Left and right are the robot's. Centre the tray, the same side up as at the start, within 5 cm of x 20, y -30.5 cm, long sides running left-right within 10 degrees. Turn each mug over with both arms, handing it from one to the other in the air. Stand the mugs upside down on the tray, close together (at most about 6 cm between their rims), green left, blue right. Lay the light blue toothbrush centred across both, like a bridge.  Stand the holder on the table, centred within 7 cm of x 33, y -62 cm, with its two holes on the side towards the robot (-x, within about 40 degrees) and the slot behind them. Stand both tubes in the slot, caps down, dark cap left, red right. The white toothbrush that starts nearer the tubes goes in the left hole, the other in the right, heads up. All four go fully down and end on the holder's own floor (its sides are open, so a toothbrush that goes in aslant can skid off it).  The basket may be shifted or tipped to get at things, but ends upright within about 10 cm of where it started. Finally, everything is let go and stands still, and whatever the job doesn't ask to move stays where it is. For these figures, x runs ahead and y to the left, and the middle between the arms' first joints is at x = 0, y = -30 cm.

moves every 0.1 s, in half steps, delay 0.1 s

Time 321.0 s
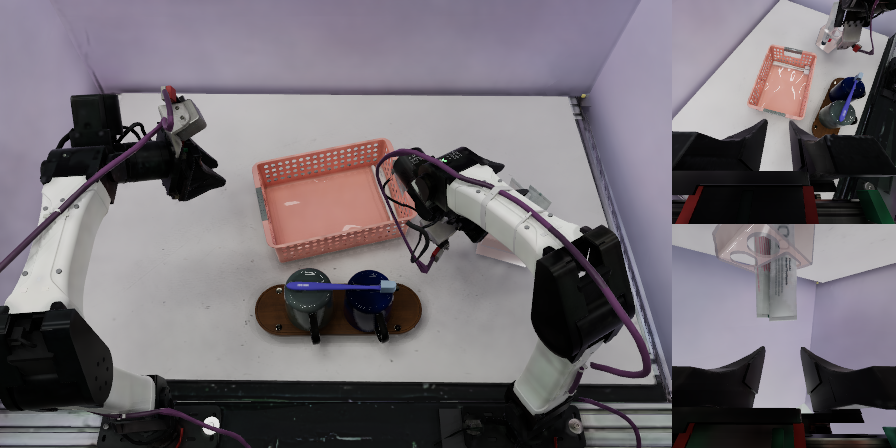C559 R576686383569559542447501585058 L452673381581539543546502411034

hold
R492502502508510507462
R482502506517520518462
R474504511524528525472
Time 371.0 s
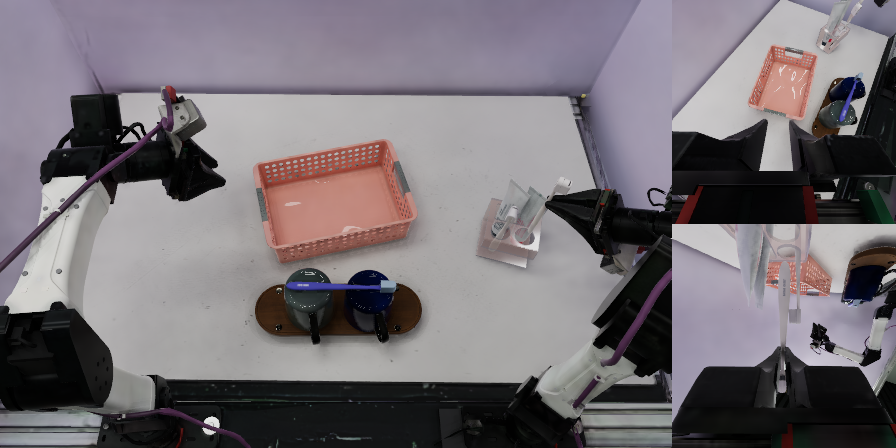C559 R588684368428553545453512412008 L452673381581539543546502411034

R504526502
R506528503
R506530503
R506530503
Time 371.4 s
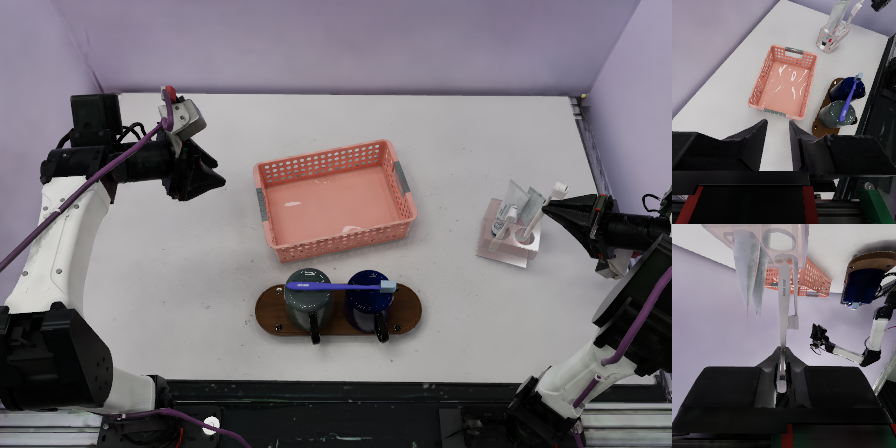C559 R588687368428553545453512412008 L452673381581539543546502411034

R506530503
R506530503
R506536503
R505542501
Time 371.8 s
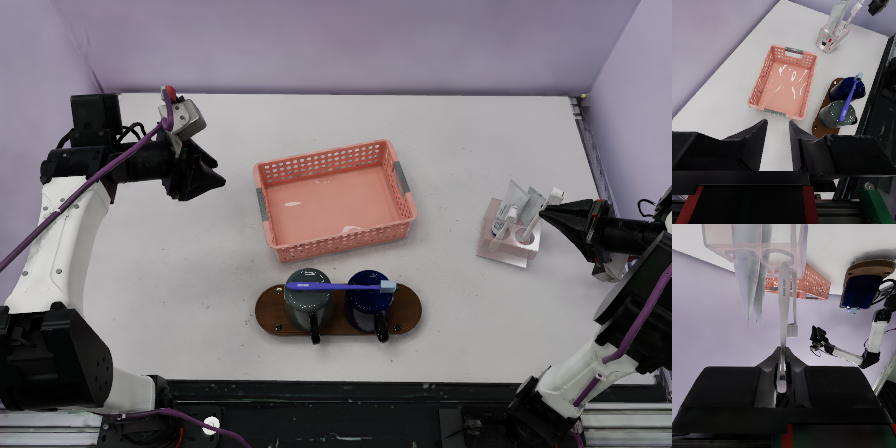C559 R588691368428552545453512412008 L452673381581539543546502411034

R505550501
R506556503
R507558505
R507554505
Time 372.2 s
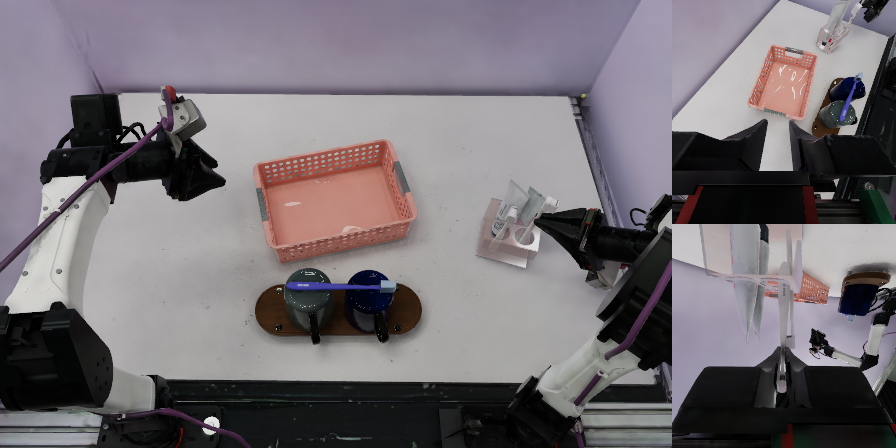C559 R588698368428552545453511412008 L452673381581539543546502411034

R507544505
R506536503
R506532503
R505528501
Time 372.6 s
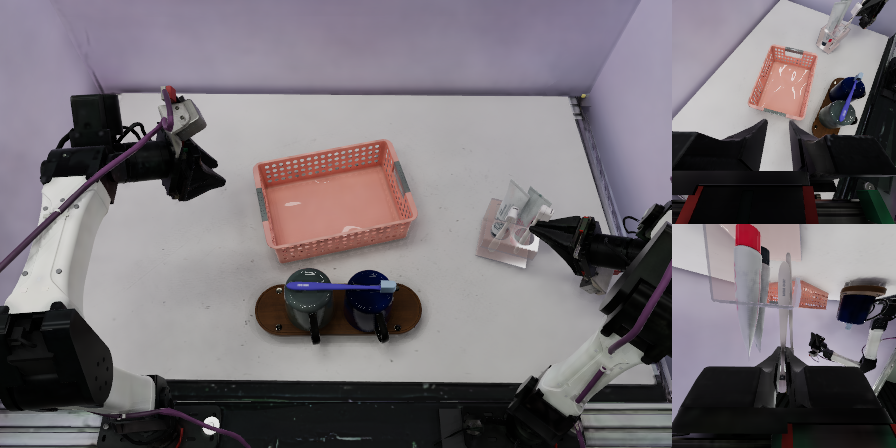C559 R588704368428552545453512412008 L452673381581539543546502411034

R505526501
R505524501
R505524501
R504526500
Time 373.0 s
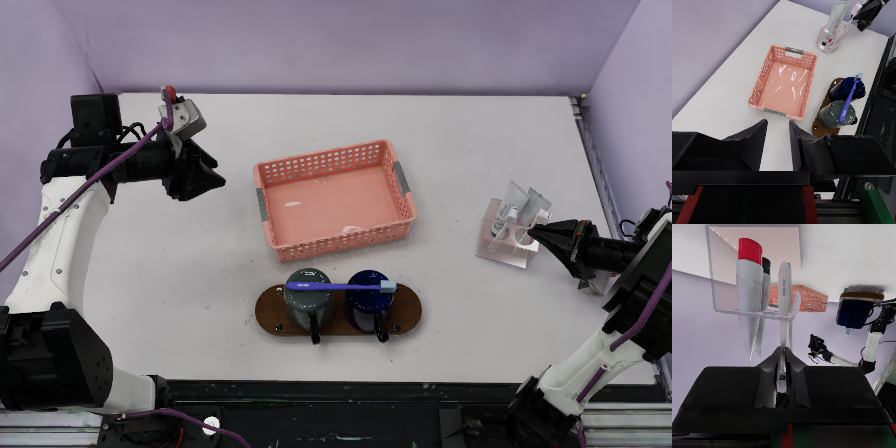C559 R588707369428552546453512412008 L452673381581539543546502411034

R504522500
R504516500
R504510500
R504506500
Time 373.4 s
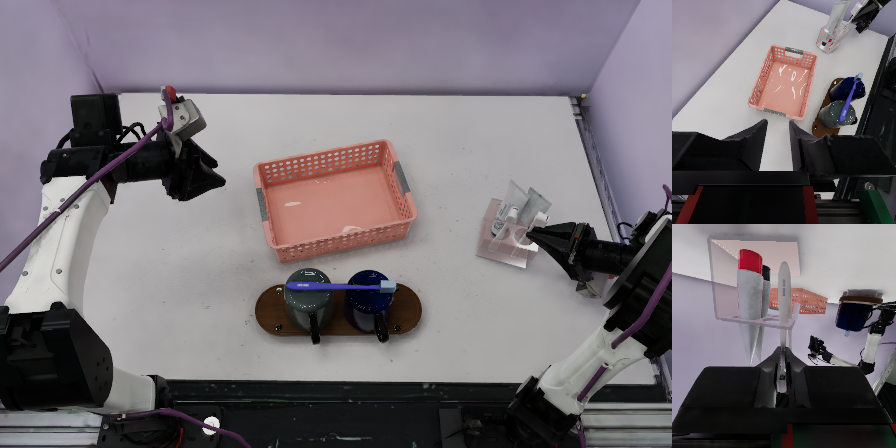C559 R588708369428552546453512412008 L452673381581539543546502411034

R503506498
R503506498
R503504498
R503502498
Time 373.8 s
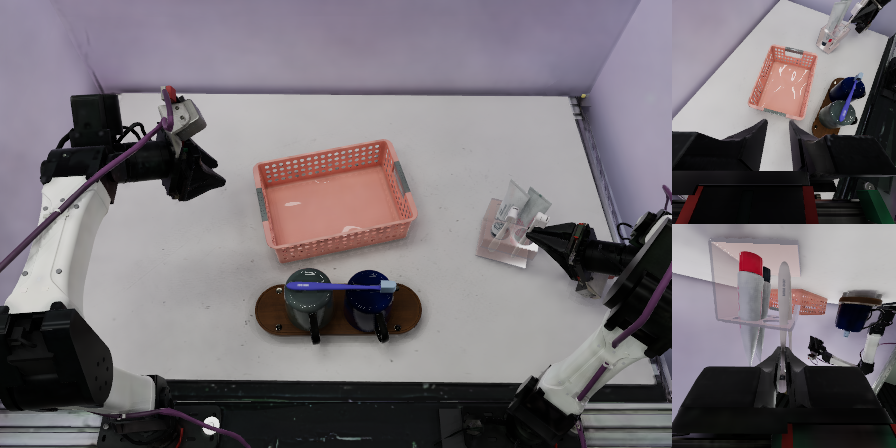C559 R589709369428552546454512412008 L452673381581539543546502411034

hold
hold
hold
hold
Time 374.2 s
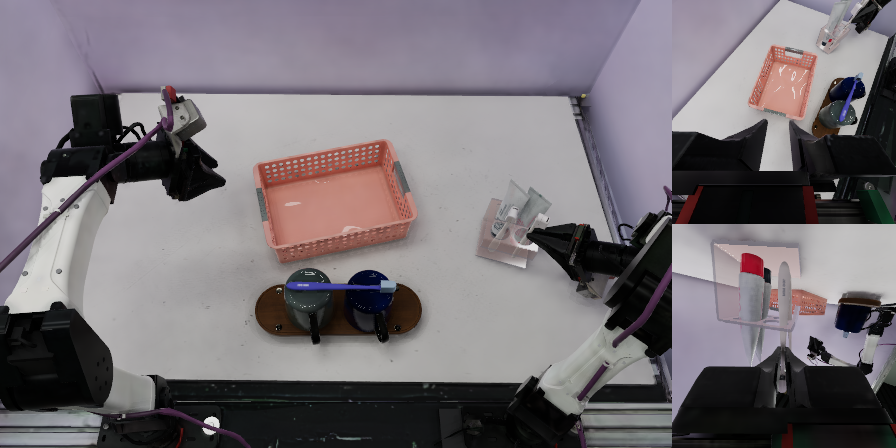C559 R589709369428552546454513412008 L452673381581539543546502411034

R500500500498500501527
R500500500498500501527
R500500500498500501525
hold
hold
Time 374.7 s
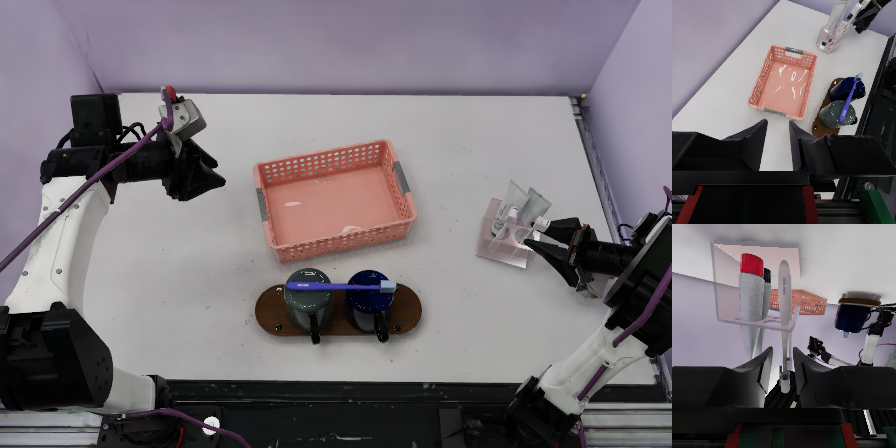C559 R589709369428552546454513412034 L452673381581539543546502411034

hold
hold
hold
hold
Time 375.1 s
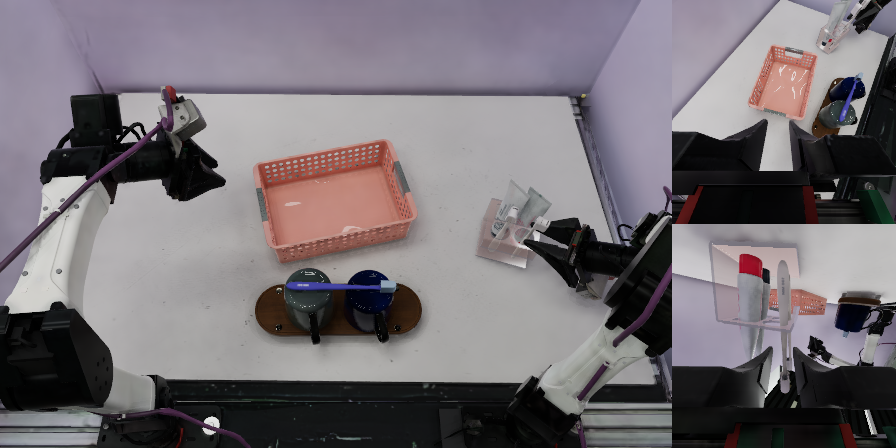C559 R589709368428552545454512412034 L452673381581539543546502411034

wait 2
R525494483
R548490467
R557468458
R549450453
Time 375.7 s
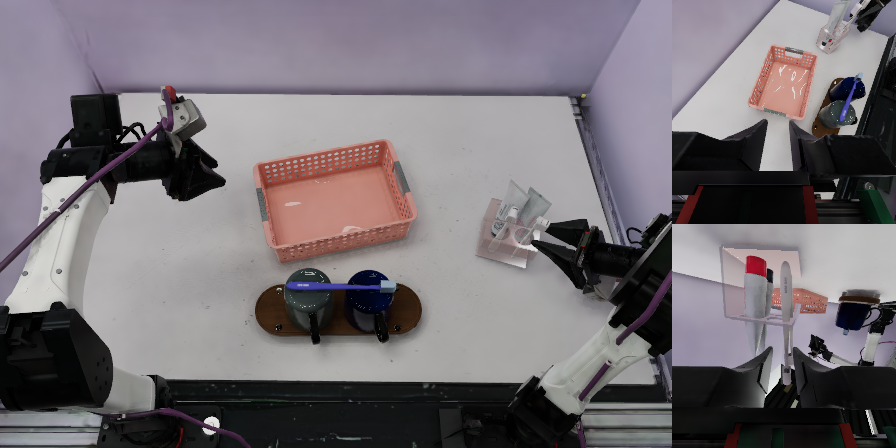C559 R596708366429551548451513414034 L452673381581539543546502411034

R516410460499492498500
R496378470497490499500
R484400477496492500500
R485430483499494498500
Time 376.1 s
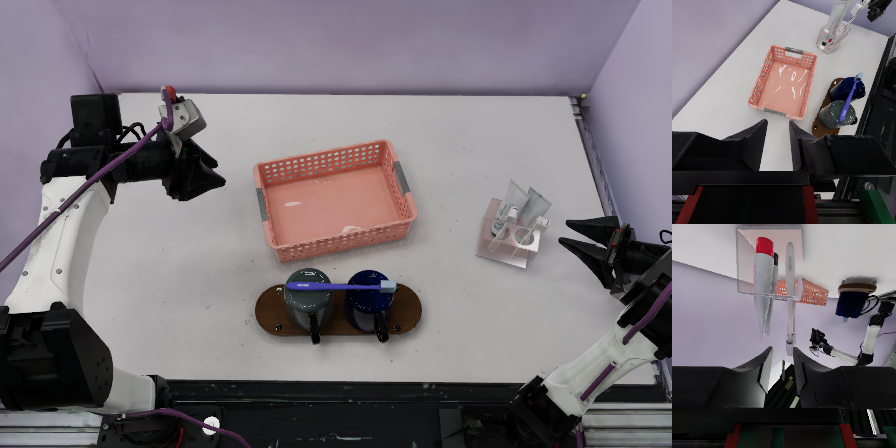C559 R600695363427550546452511413034 L452673381581539543546502411034

R489464485
R490486487
R491492489
R494492490
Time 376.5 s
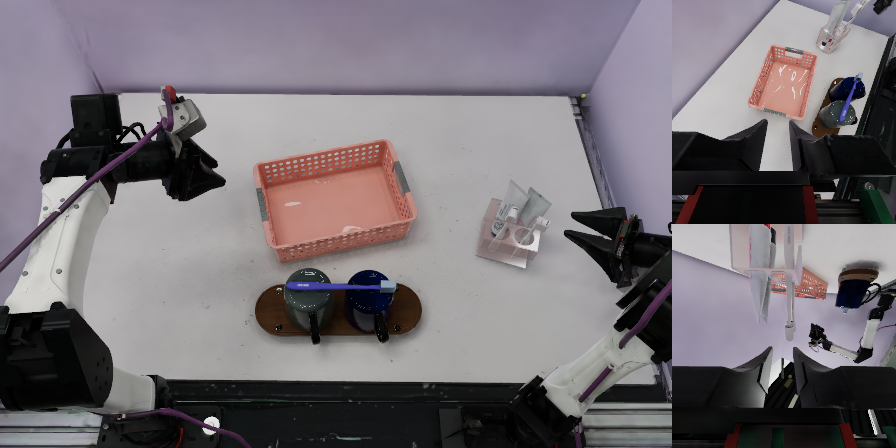C559 R599691362427550546453512412034 L452673381581539543546502411034

R495492491
R496494493
R496496498
R497498499
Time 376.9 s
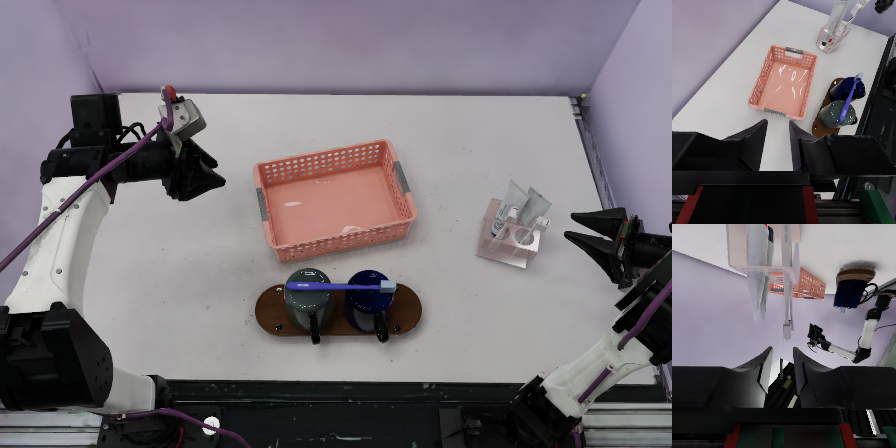C559 R598690361427552546454513412034 L452673381581539543546502411034

hold
hold
hold
hold
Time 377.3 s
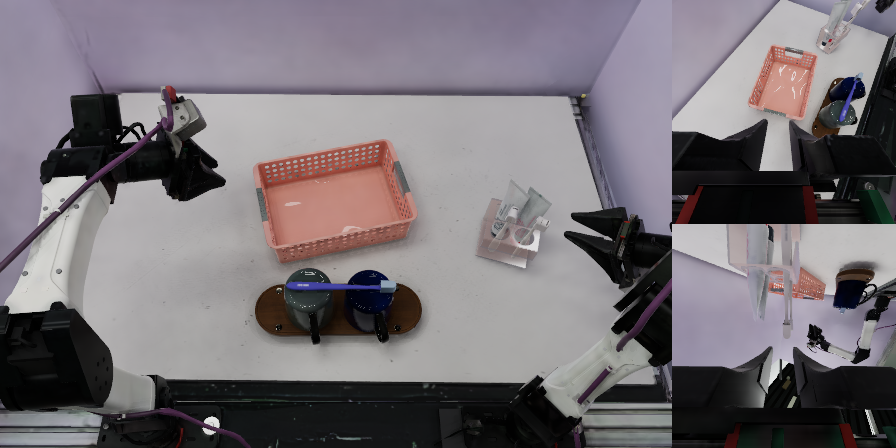C559 R598690361428552546454513412034 L452673381581539543546502411034

hold
hold
hold
hold
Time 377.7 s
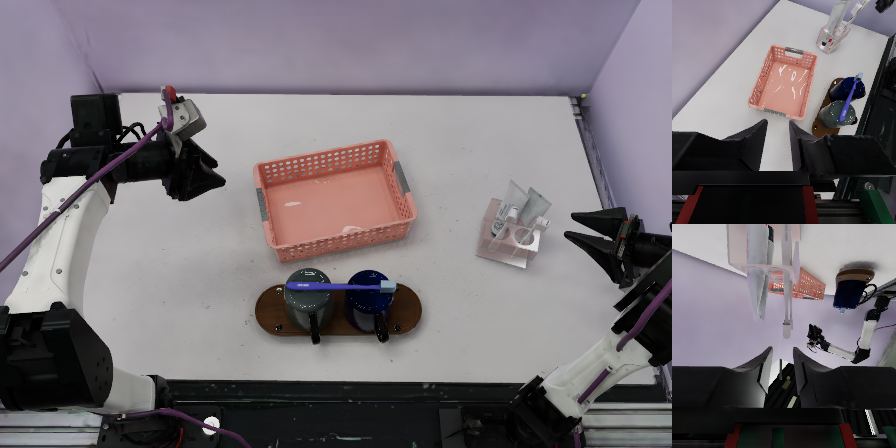C559 R598690361428552546454513412034 L452673381581539543546502411034

hold
hold
hold
hold
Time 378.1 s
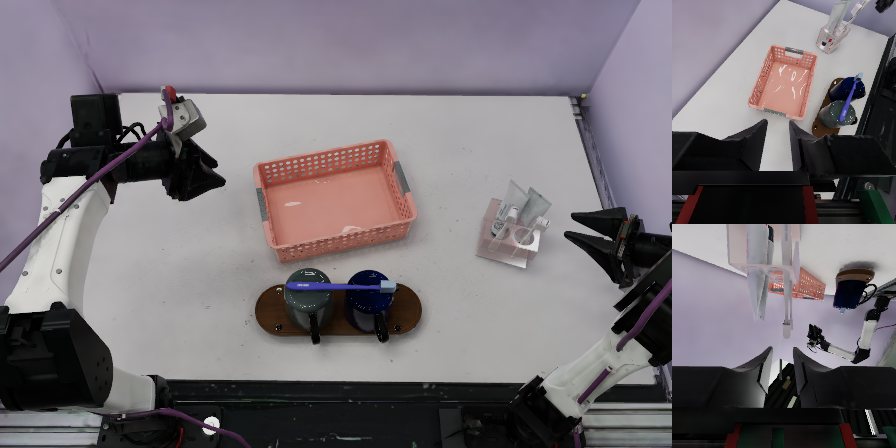C559 R598690361428552546454513412034 L452673381581539543546502411034

done
